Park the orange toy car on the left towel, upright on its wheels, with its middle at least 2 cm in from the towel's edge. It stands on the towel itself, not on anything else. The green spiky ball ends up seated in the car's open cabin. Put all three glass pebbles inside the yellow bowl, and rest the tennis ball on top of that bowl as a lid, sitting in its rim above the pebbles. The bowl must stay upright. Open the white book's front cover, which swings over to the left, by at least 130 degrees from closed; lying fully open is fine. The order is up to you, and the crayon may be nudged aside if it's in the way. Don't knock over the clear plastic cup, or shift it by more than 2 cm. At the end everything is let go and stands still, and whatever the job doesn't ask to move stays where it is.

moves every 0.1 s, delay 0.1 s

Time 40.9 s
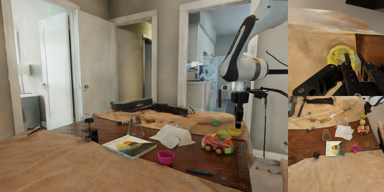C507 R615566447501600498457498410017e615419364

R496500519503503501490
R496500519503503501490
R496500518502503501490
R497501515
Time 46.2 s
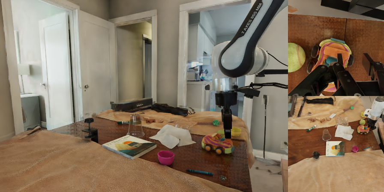C507 R577561398509599493459498409039e619412337

R457508421499502495500
R457513422499502495500
R463522434499502495500
R469531446498502496500
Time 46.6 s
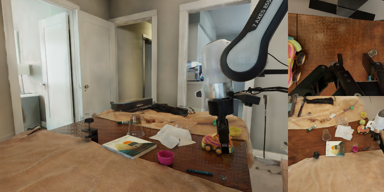C507 R563565374514599492460498408039e615412334

R480533468499502497500
R489532484498503498500
R494522496499503498500
R495512501499503499500
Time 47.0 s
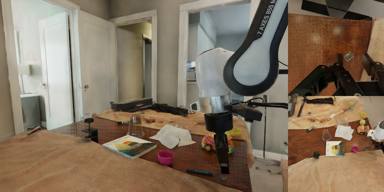C507 R560574365516598491460498408039e608413338

R494505504
R495500505
R496499505
R496498504
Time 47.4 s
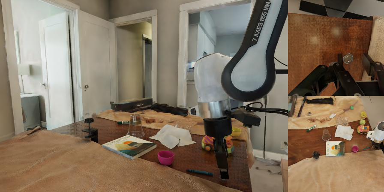C507 R559575365516598490460497409039e604414340

R498499504
R499499503
hold
hold
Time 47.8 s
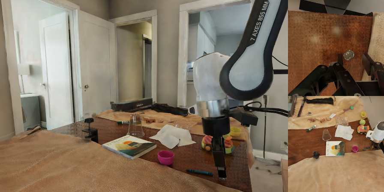C507 R558575366515598490458498409039e604414340

hold
hold
hold
R501503500
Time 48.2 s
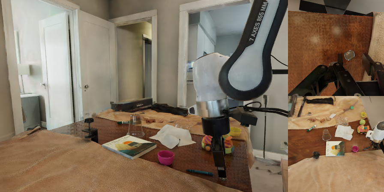C507 R558575366516598490458498409039e604414341

R500505501
R500506501
R499508502
R499510502
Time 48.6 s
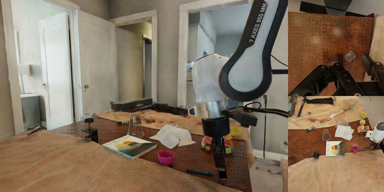C507 R559576366517598490458498409039e603415342

R498509502
R498508501
R498507502
R497507502
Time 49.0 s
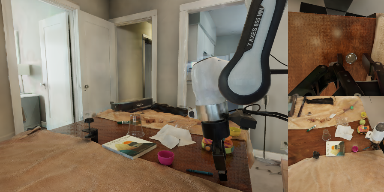C507 R559578366517598490458498409039e601415343

R497507502
R498507502
R498508502
R498508502
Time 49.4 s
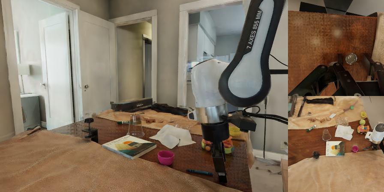C507 R559579366517598490458498409039e600416344

R500500500500500500500
hold
hold
hold
R500500500500500500461
